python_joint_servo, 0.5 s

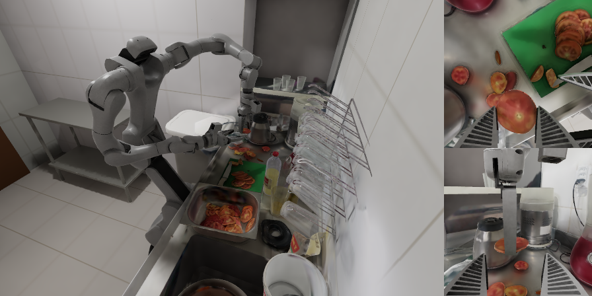R joints -92 -6 -39 -116 -14 -15 22, 360 271 217, 51 84 -19, 85 -52 0, 86. L joints -47 73 126 -111 -119 77 25, 389 339 220, 0 1 -100, -49 -87 0, 60. Camera 656 -802 878, -28 77 -56, 94 34 0
right.servo_j([-1.608, -0.098, -0.679, -2.024, -0.236, -0.268, 0.379])
right.gripper.move(0.086)
left.servo_j([-0.817, 1.274, 2.195, -1.940, -2.074, 1.342, 0.434])
left.gripper.move(0.060)

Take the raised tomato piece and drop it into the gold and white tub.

right.servo_j([-1.574, -0.085, -0.686, -1.975, -0.225, -0.234, 0.396])
right.gripper.move(0.087)
left.servo_j([-0.928, 1.240, 2.335, -1.944, -2.047, 1.291, 0.371])
left.gripper.move(0.057)
